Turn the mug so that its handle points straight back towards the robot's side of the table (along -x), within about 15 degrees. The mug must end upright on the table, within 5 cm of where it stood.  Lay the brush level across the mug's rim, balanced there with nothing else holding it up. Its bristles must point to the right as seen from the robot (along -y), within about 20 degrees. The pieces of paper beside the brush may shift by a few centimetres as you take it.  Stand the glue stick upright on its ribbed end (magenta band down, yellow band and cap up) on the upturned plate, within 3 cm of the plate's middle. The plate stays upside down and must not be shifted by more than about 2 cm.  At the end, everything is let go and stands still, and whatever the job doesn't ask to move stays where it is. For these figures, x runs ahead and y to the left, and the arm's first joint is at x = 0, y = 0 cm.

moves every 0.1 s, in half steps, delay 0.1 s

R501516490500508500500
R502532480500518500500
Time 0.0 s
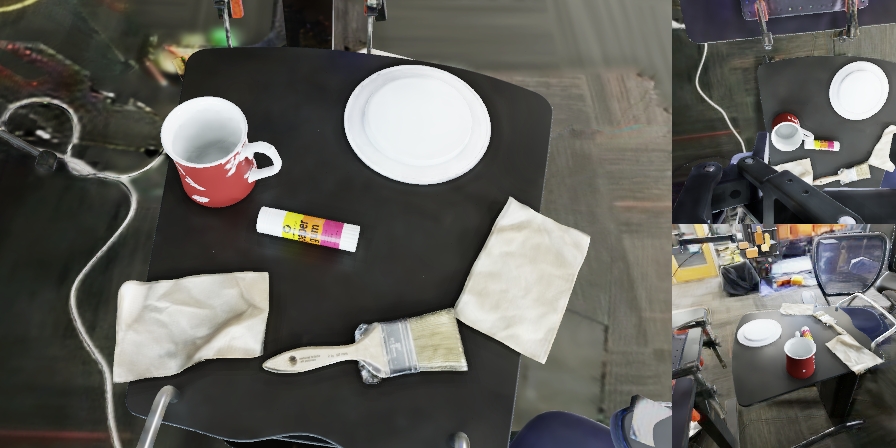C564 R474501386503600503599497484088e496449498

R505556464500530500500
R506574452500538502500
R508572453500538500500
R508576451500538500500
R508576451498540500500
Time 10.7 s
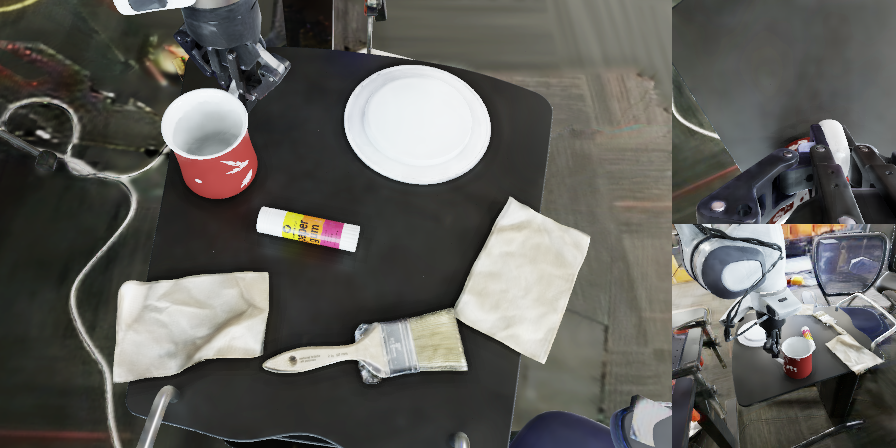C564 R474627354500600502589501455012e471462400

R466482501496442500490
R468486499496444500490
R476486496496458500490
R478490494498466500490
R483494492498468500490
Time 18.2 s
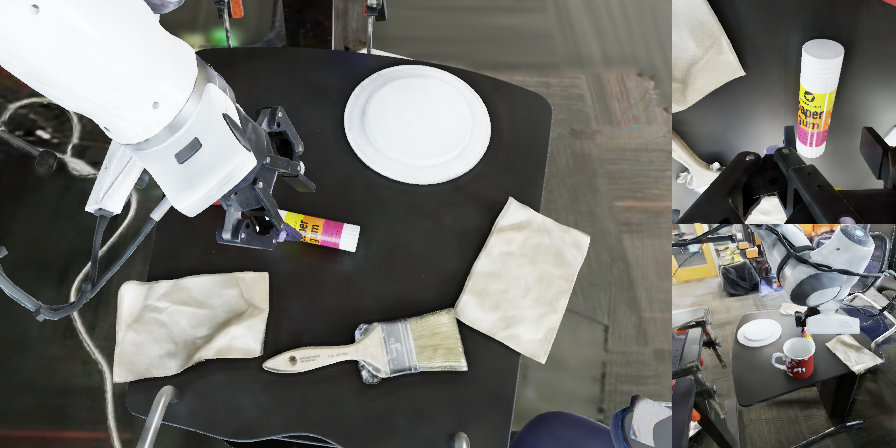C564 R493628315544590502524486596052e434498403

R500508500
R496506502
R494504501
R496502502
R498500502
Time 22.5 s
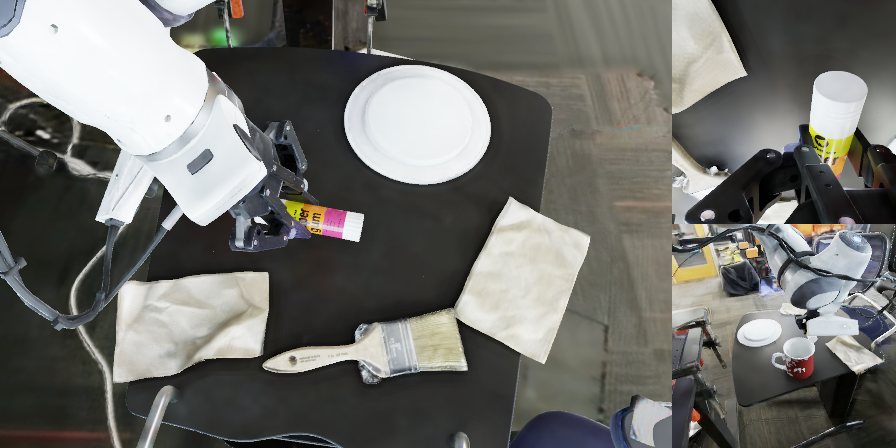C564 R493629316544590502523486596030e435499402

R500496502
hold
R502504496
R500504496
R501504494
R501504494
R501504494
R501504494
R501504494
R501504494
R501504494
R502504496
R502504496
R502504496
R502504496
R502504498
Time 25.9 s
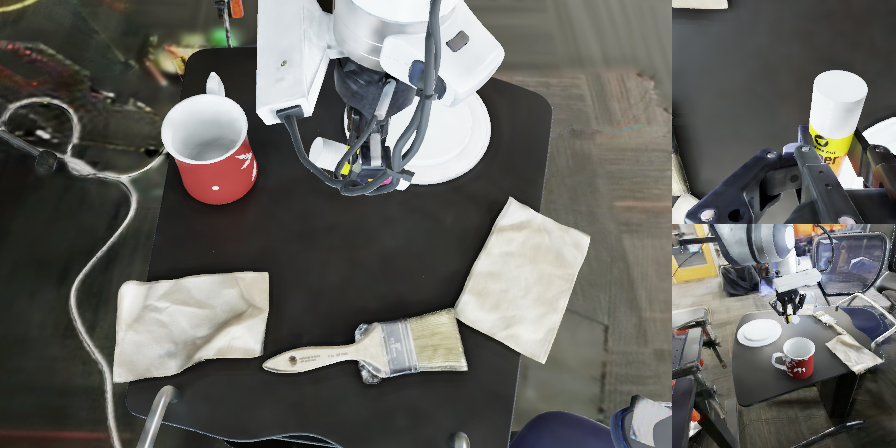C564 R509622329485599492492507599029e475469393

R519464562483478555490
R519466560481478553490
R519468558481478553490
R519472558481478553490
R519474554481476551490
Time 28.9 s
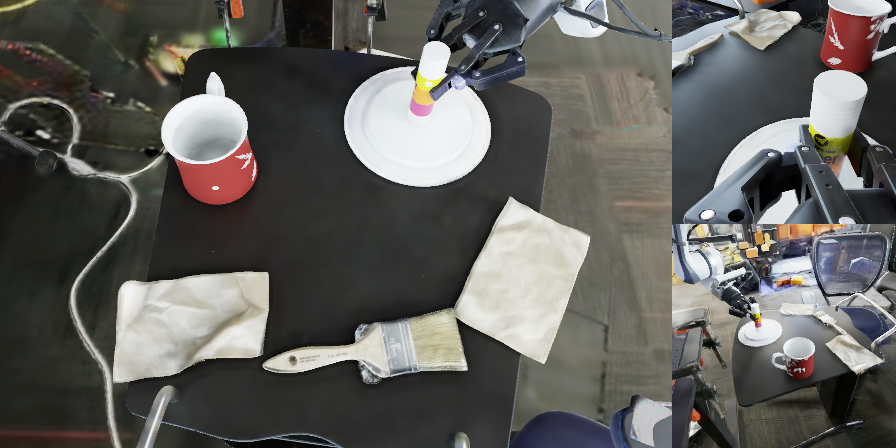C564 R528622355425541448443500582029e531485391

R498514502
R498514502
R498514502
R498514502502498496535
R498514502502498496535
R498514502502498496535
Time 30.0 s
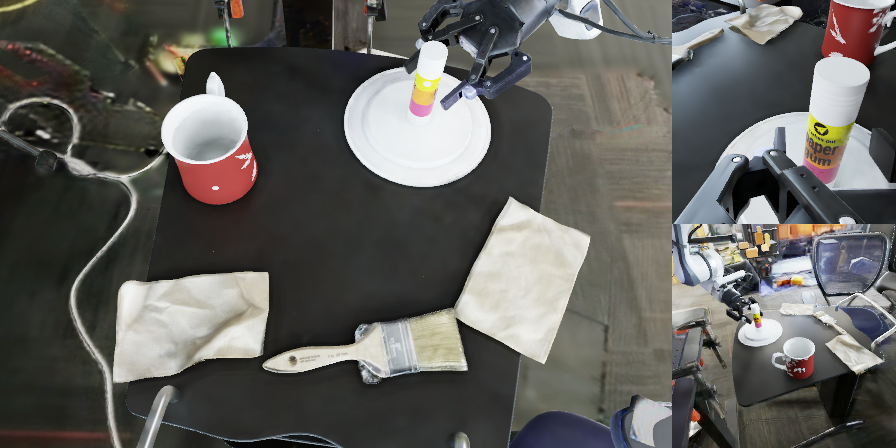C564 R528625356426542448442500582064e532486391

R498496498
R498494498
R500494498
R500494500
R502494500
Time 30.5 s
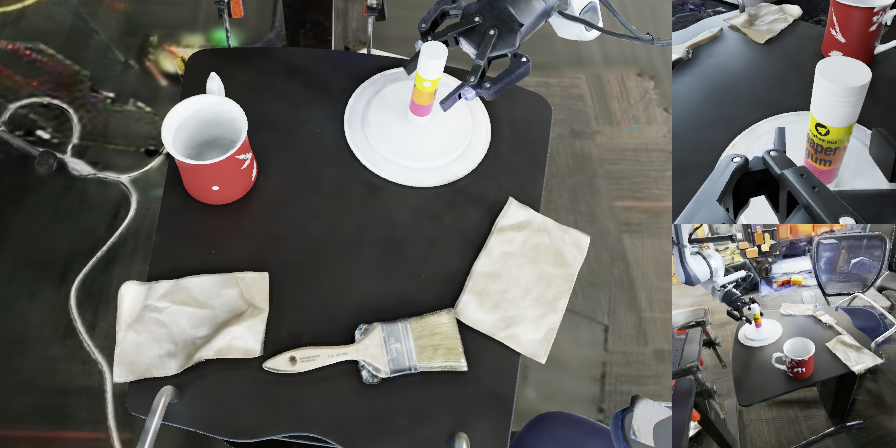C564 R528625355426542448443500582064e530485391

R502478500505500494500
R502462502509500489500
R500430504516500477500
R495404506523500468500
R484382480521504466500
R472368455519508470500
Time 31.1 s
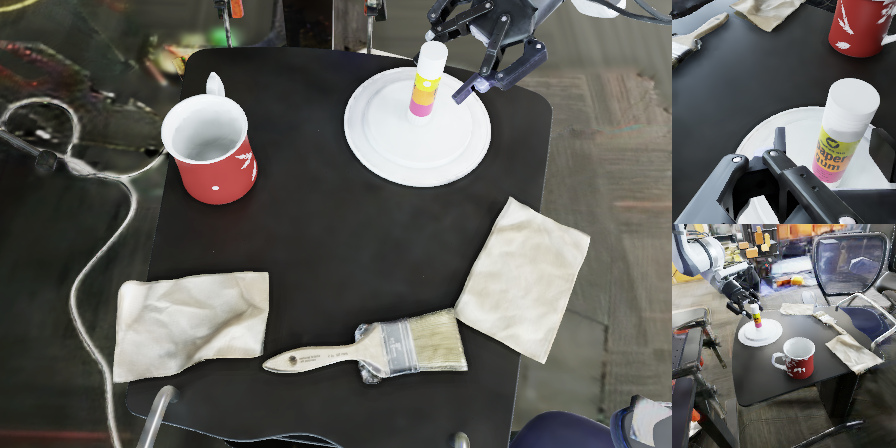C564 R531617353433557452442501582064e522474394

R465398439514514473508
R470438431512516473508
R476476432514518473506
R486500455512514479500
R491516447514516479506
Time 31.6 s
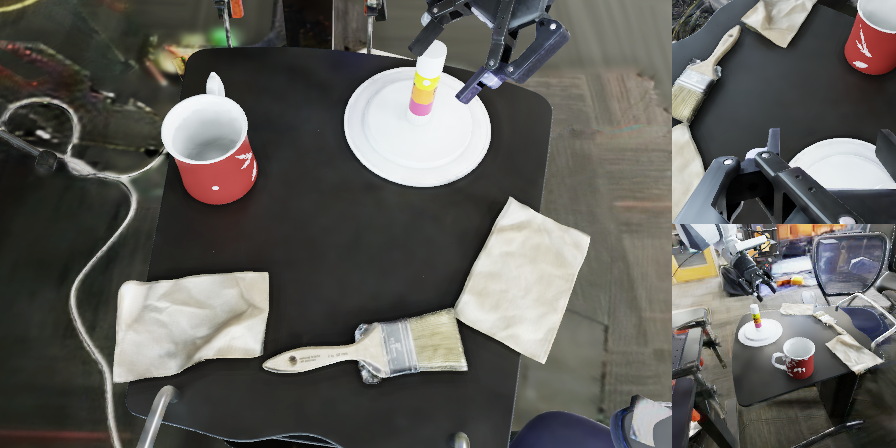C564 R525603338442572461449505586072e507459401

R493524439514516477506
R495530425514518473500
R497532440512516477500
R496544435514518477505
R498552434516518475505
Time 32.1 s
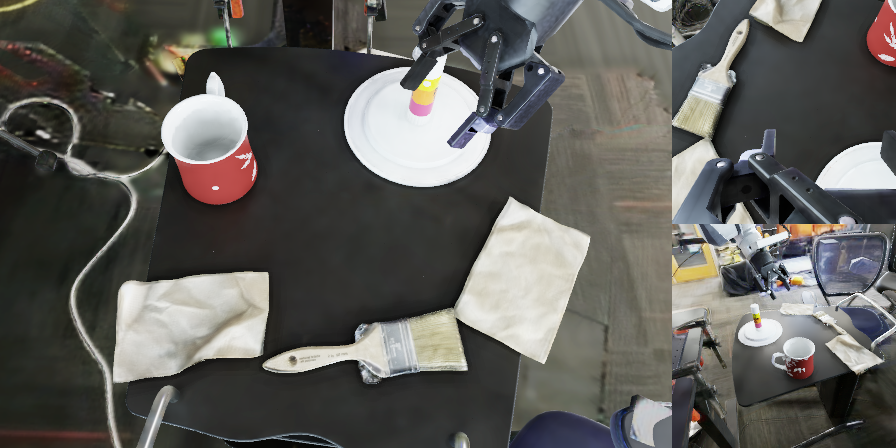C564 R523604326450580468455508589079e501460399

R499558424517520471500
R502554438514516477500
R500558436514516475505
R502564434516516473505
R503568424519518470500
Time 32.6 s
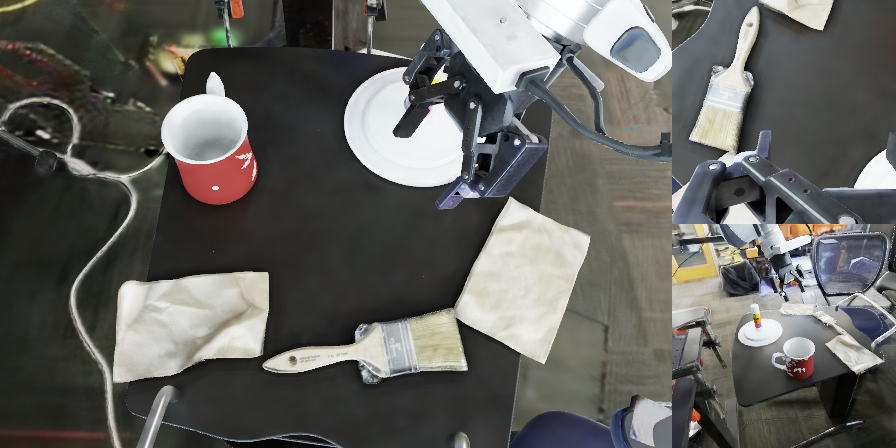C564 R520609313461589478465508593088e494467392

R504560438516516475500
R504566434514516475500
R508572434516516473500
R511576427517518469500
R511568441514514473500
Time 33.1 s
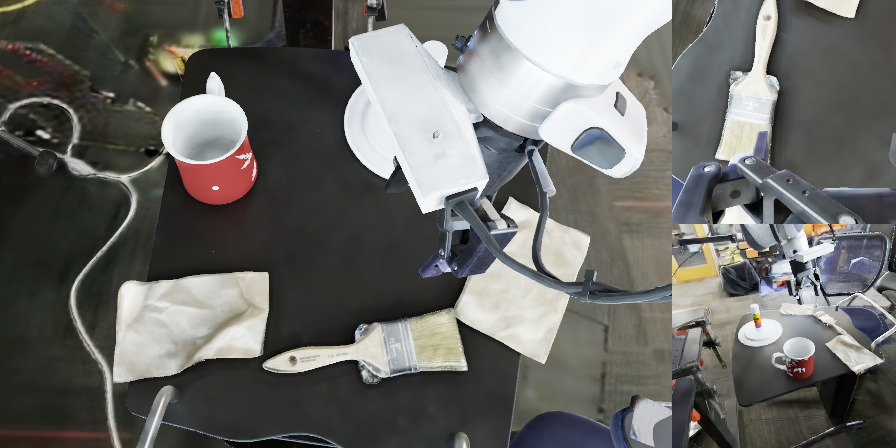C564 R517615299473595486473507596088e487477385

R509574441515516471500
R511578445517516471500
R513576445517516471500
R514574451516514473500
R515566467514512479500
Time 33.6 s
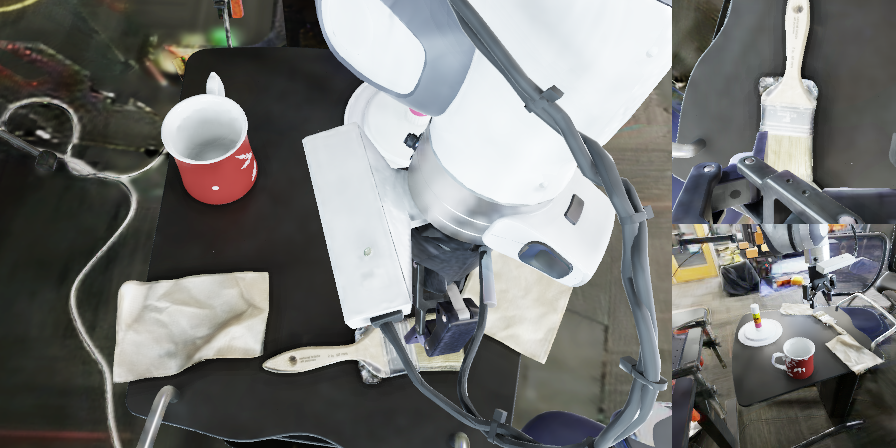C564 R516622288486599491481506598088e482489380

R516562481514510483500
R517558491515510487500
R516554497515508489500
R516550501515508489500
R514548503515506491500
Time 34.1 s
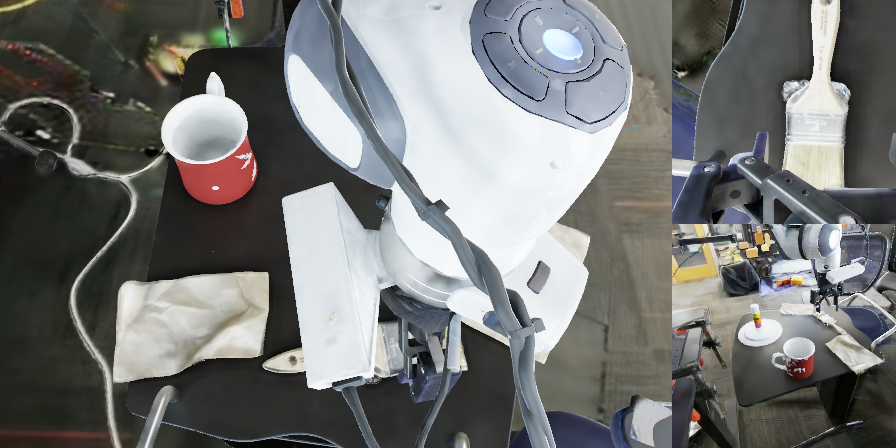C564 R516628282494600493485506599088e480499377

R513548507515506491500
R513548507515506491500
R513546509513506491500
R513540513513506493500
R513536517513504493500
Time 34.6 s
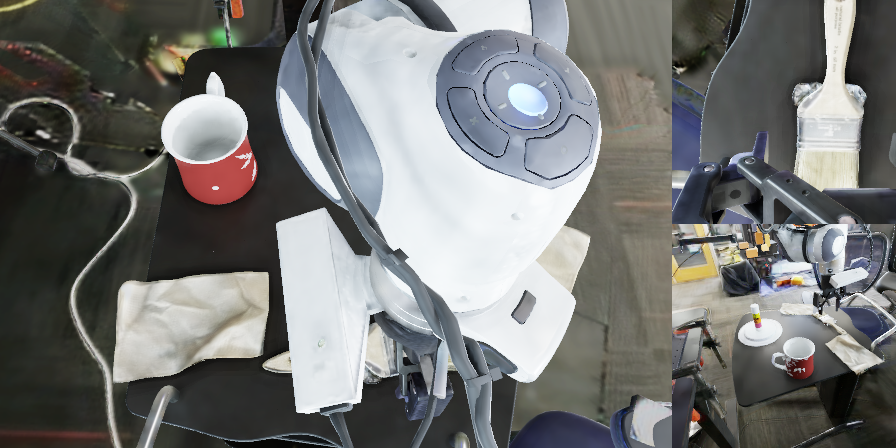C564 R516631279497600495487505599088e480504376

R514532519512504495500
R514530521512504495500
R514528523512504495500
R514528523512504497500
R510526519510502497500
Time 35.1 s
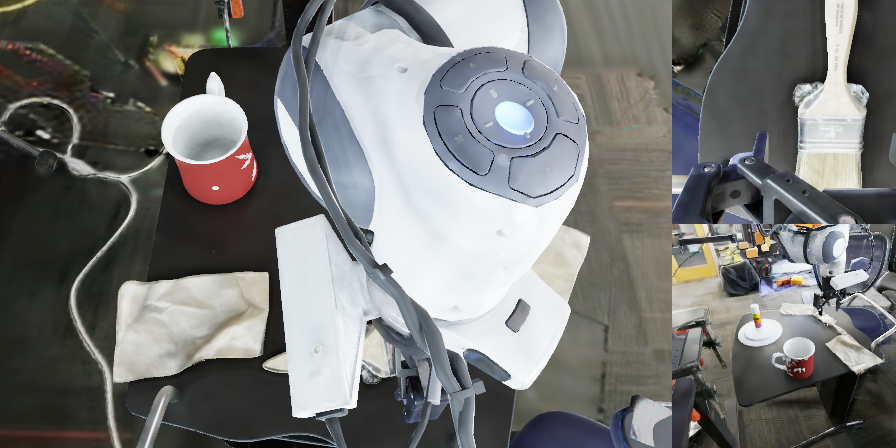C564 R516633280499600497488503599088e480505376

R507518511506502499500
R504510504
hold
R500496498
R500494498
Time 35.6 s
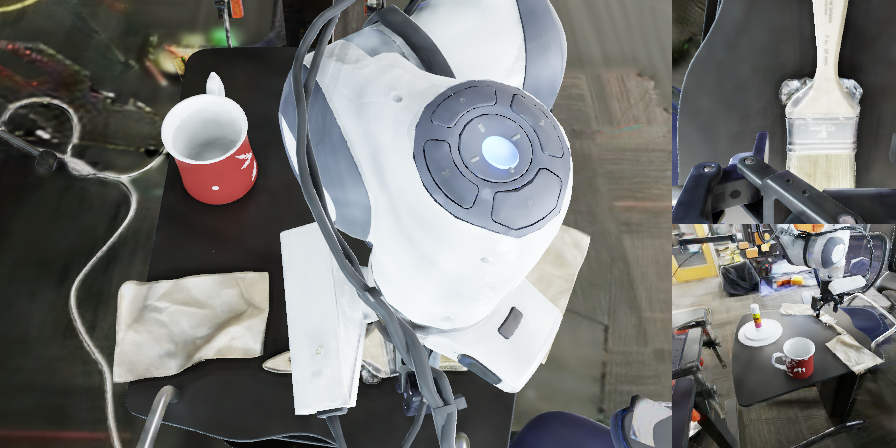C564 R517636282500600500489500599088e480508376

R500496500
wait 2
R496498502
R496498502
R496498502
R496498502
R496498502
R498498502
hold
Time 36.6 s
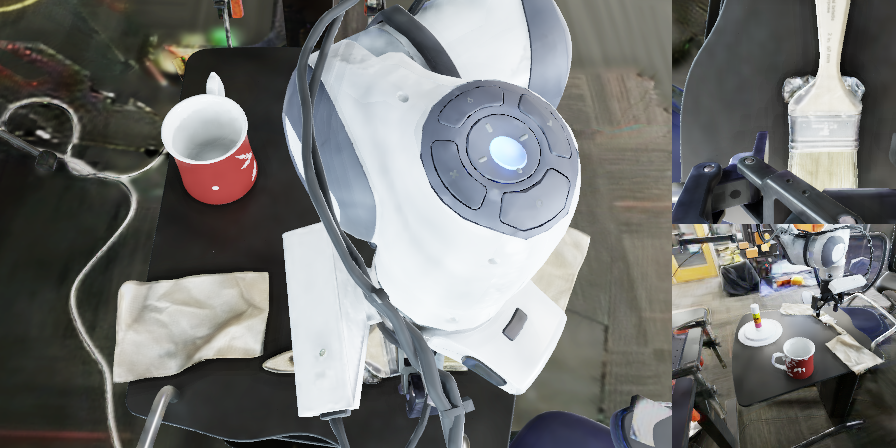C564 R518636281500600500489500599088e480508375

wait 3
R500512502
R500528502
R500538502
R502544500
R506540497
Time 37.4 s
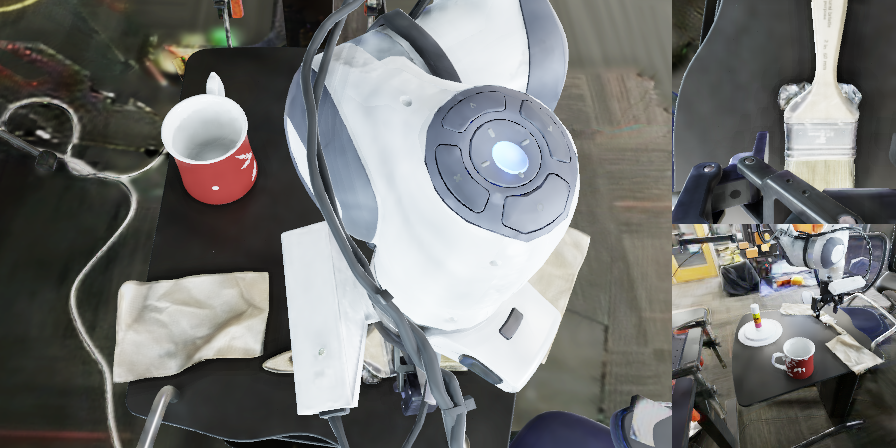C564 R516638283498600501489498599088e481509375

R509536491
R511528487497502494500
R512522483497502494500
R512520483497502494500
R511520485496500496500
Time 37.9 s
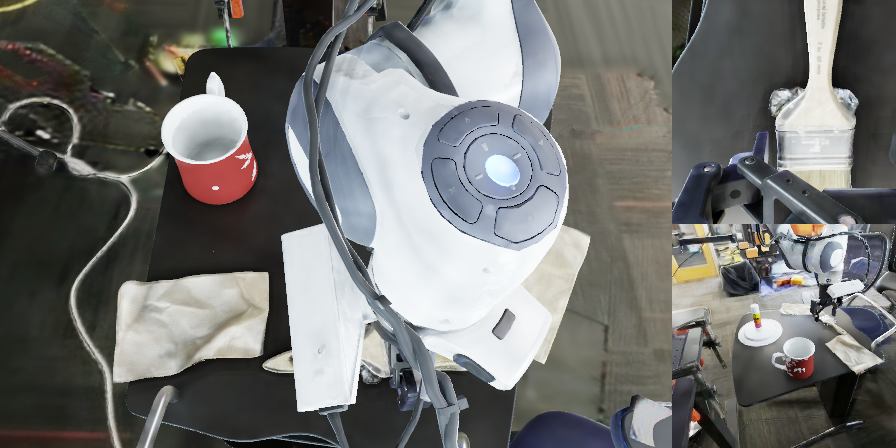C564 R516640283497600502489498599088e482510375

R511520485496500496500
R511518487496500496500
R507514491496500496460
R503508494498500498460
R500500496500500498460
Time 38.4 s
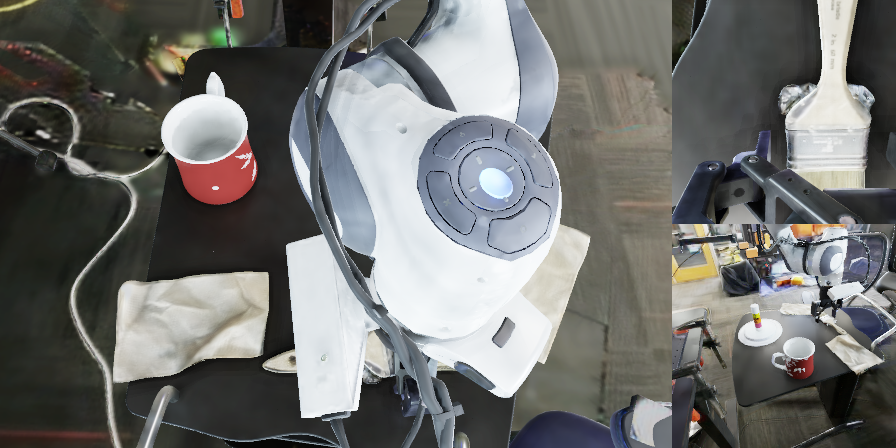C564 R517643282499600500489499599075e482513375

R500496498500500500460
R500500504502500500460
R499498512502500500460
R499496510502500500460
R499496510502500500460
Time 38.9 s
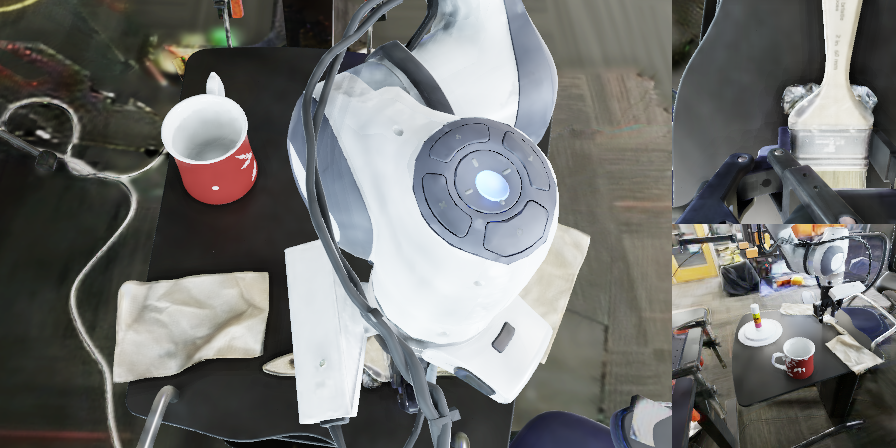C564 R517642280500600500489500599059e482513375

R499496510
R499496510
R499496510
R499496510
R499482510
R499468510
R499440512
R497414510
R493422511
R489442515
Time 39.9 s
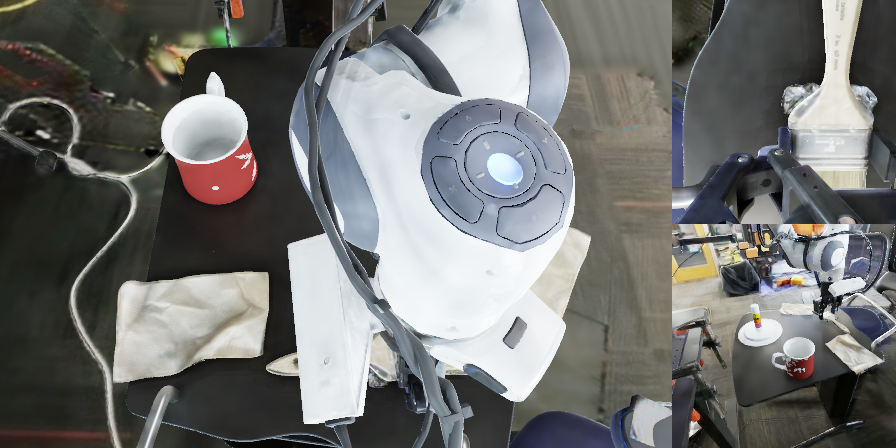C564 R519635279501600499489502599059e482510375

R488466519
R490482521
R492488519
R493486515
R493484509
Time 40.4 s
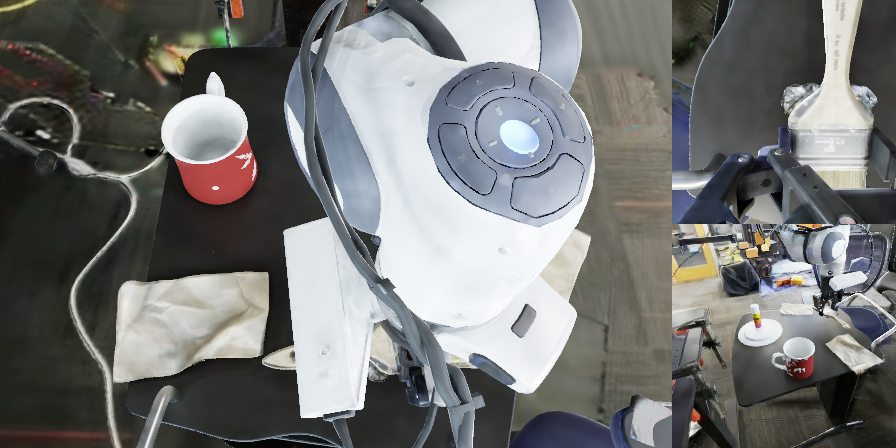C564 R518633281500600500489500599059e481506376

R495486506
R498490504
R500496502
hold
hold
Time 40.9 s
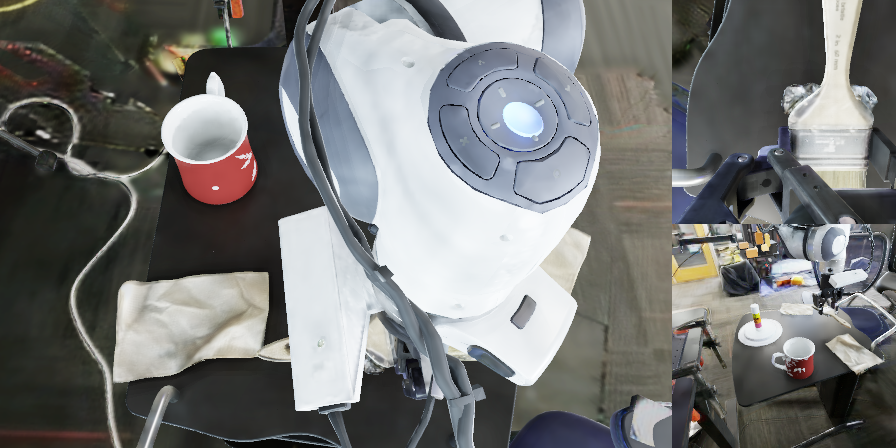C564 R517631282500600500489499599059e480503376

R500504498
R500504496
R500502496
R500502496
R500502496
R500502496
R500502496
R500502496
R500502496
R500502496
R500502496
R500502496
R500502496
R500504498
R502504498
R502504498
R500496500500508500490
R500488500500518500490
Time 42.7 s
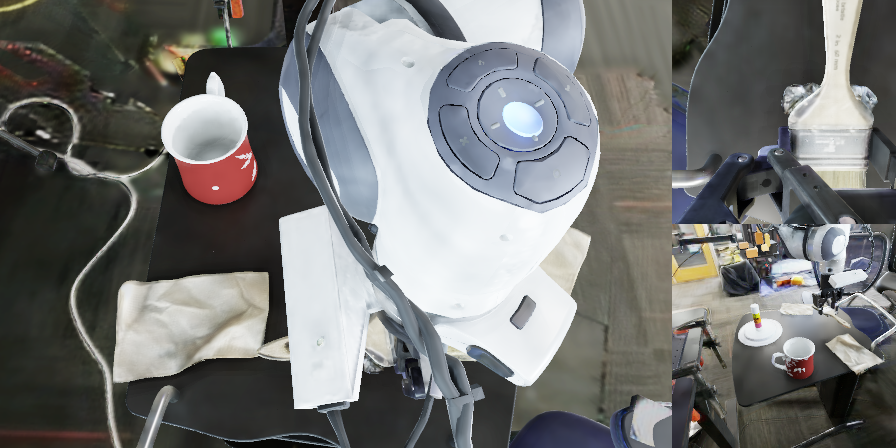C564 R517631282500600501490499600059e480503376

R495476506500532500490
R489466513500544500490
R480456522500552500490
R471450532500554502490
R464448543500556502490
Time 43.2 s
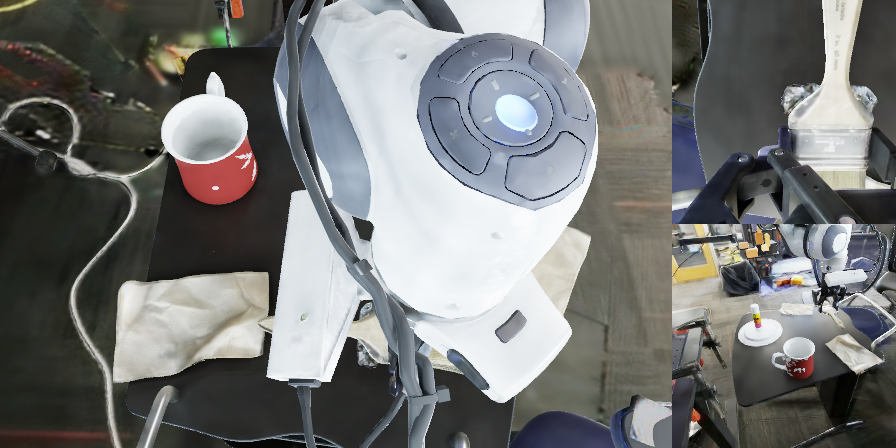C564 R517628282501600501514499599059e480501377

R462450549500556502490
R459454555500556502490
R457456556500556502490
R457458558498556504490
R456458560498558504490
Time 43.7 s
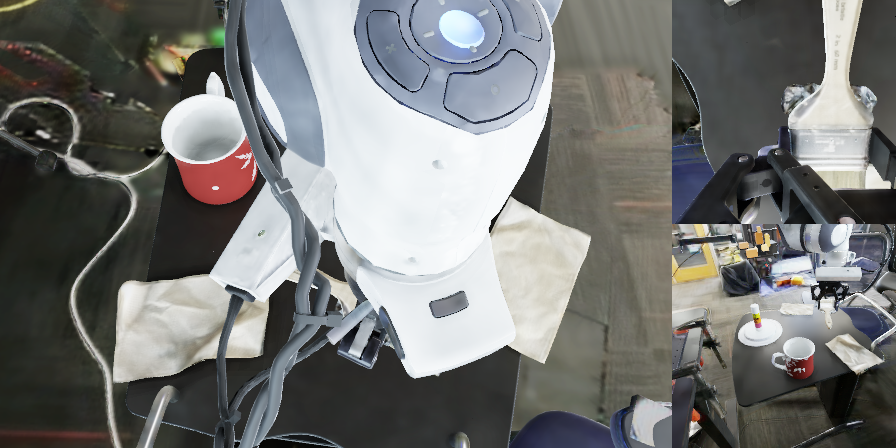C564 R512622286502600501548498588059e478492380

R456460560500558504490
R456460562500558502490
R456460560500556502490
R456460560498556502490
R456462560498558504490
